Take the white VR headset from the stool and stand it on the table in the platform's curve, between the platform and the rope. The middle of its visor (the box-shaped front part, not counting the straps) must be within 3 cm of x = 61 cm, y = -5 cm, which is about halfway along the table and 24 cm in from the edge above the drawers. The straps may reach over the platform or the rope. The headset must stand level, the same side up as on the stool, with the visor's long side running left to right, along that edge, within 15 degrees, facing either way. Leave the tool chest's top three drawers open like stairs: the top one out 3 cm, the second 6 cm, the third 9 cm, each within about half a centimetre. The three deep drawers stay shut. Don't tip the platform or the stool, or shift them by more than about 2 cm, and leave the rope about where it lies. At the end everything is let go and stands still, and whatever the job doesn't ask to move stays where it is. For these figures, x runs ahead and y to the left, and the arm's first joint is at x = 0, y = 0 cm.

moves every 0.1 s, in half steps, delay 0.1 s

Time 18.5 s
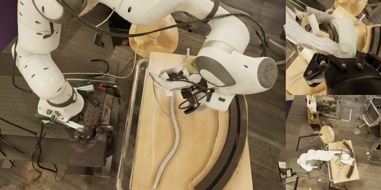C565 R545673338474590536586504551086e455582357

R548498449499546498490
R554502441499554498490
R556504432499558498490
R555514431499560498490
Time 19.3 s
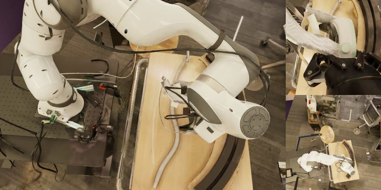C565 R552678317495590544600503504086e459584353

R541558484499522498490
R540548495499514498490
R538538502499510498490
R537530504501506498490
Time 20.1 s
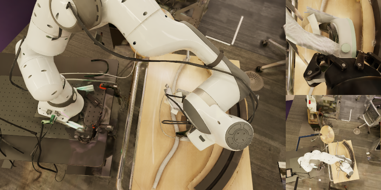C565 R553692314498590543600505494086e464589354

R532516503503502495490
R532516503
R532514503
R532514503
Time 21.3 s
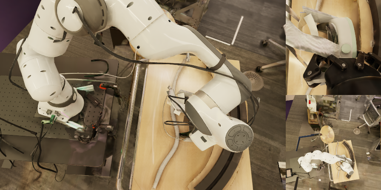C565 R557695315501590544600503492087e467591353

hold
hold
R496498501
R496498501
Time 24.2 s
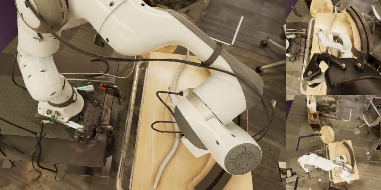C565 R544662313502580560600504492086e453579345

R401436561540506510488
R401462561543506513486
R398478560546504514489
R416488548537504514489
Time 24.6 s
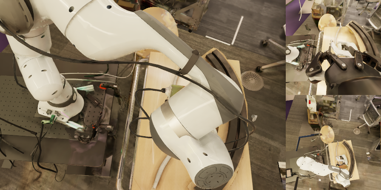C565 R531654319502566575599508491069e442572340

R419500545539506514483
R421504543541506513489
R435504535536506511491
R432512531539508512488
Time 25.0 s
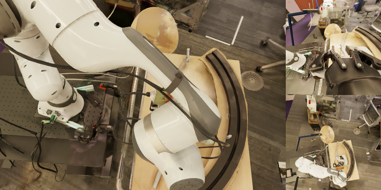C565 R519655325499551586598517492050e439571337

R430516530541508513489
R442516524534508511491
R439530521535508513489
R438538522538508516489
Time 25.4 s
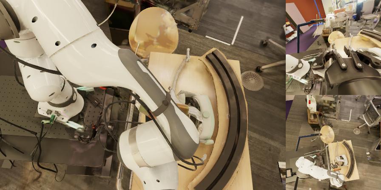C565 R508658329500534594597523492037e440571336

R449536518532506516491
R446548515532508518493
R444552514535510519493
R451546512530508519495
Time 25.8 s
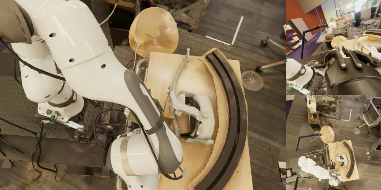C565 R499663332501518598595530494022e446575335

R446550509533510522500
R441554506534512524500
R451546503529512521500
R446550501530514525500
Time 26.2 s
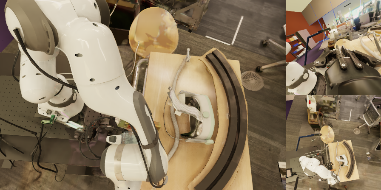C565 R490670334505502600592540495019e455581333

R441550498531516529500
R451540497525514524500
R444544493526516528500
R437546491528518532500
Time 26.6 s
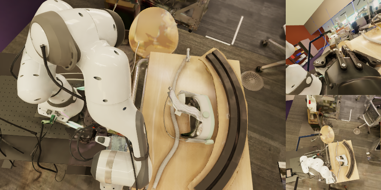C565 R482677335513490599586550494019e464589329

R448536492522514527500
R440540488523516531500
R436542485523516537500
R433548481524518543500
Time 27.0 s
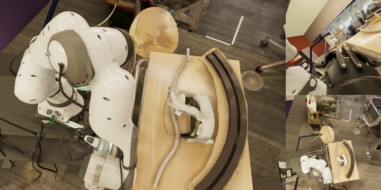C565 R474684334524483596578562492019e470598324

R433552477524522547500
R442554471522524550500
R449554466521522552500
R463554463519522555500
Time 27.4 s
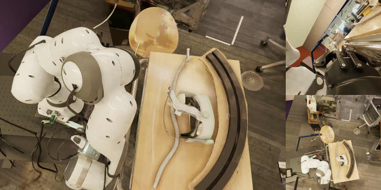C565 R465692331539481590563577489019e474609316

R474556459516522556500
R488558456514524556500
R495558452511524555500
R510562445509526556500
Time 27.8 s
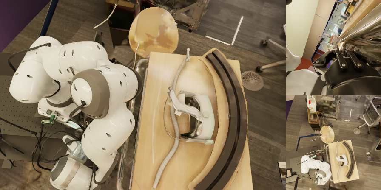C565 R460701327552487584541590488019e476618311

R521566442509528556500
R536564442510526551500
R547564445509526547500
R547556454507520540500
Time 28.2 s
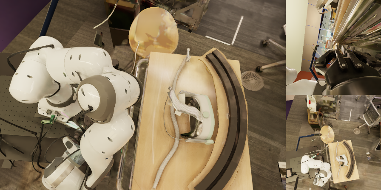C565 R464711319566499575517598487019e478624310

R551556459508520537500
R550556463510518535500
R547556468509518531500
R537548477508514527500
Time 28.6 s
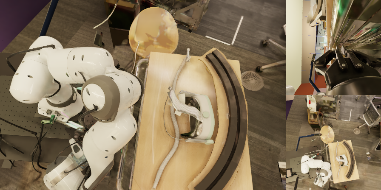C565 R473718312574506567501599490019e479626311

R531542483508514523500
R527536486509514518500
R523534487509514516500
R520530490508512514500
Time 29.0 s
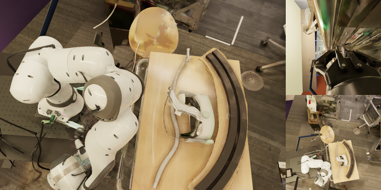C565 R478723309578509562493600493019e480627312

R516526489508510514500
R510520491508508512500
R510520491507510510500
R509520489508510508500
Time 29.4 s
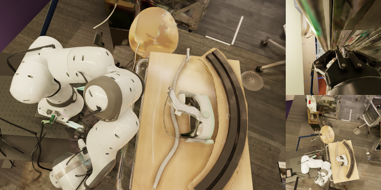C565 R480725308580510559490599496019e480627313

R511522489508512508500
R509522487508512508500
R505518488507508509500
R501514489505506509500
